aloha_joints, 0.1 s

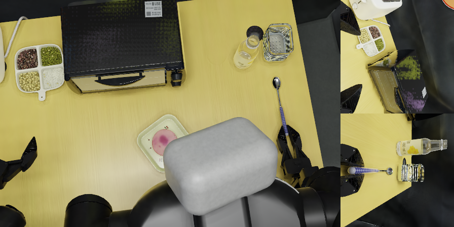R joints 41 -13 2 -73 -16 -46 5, 224 -325 21, 95 0 -30, 1 -100 1, 13. L joints 32 8 61 -141 0 44 -78, 274 445 294, 76 -31 -57, -40 -92 -4, 92. Camera 82 71 1339, 18 -2 -98, -12 -99 0
[0.553, 0.144, 1.067, -2.460, 0.009, 0.769, -1.359, 1.00, 0.709, -0.232, 0.027, -1.268, -0.273, -0.803, 0.088, 0.14]

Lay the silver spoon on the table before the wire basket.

[0.553, 0.144, 1.067, -2.460, 0.009, 0.769, -1.359, 1.00, 0.688, -0.283, 0.104, -1.230, -0.304, -0.834, 0.028, 0.00]
